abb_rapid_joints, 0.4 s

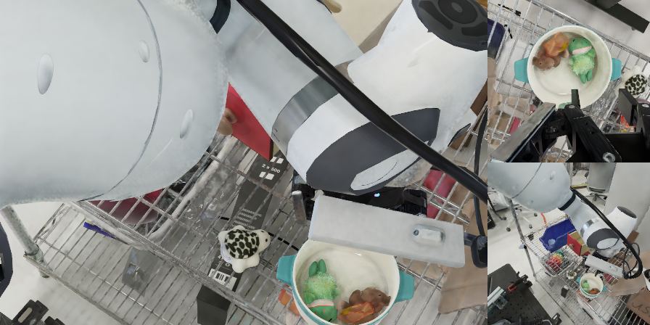R joints 9 38 -20 -102 19 127 -51, 611 -91 133, -14 8 -99, -47 87 14, 47. Camera 275 -207 910, 39 28 -88, 59 -81 0
MoveAbsJ [8.7,37.5,-20.2,-102.0,19.3,127.0,-51.0], vmax, fine, tool0;
g_MoveTo 46.5;

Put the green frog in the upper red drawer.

MoveAbsJ [8.1,38.6,-19.7,-100.9,18.8,126.9,-50.0], vmax, fine, tool0;
g_MoveTo 46.8;
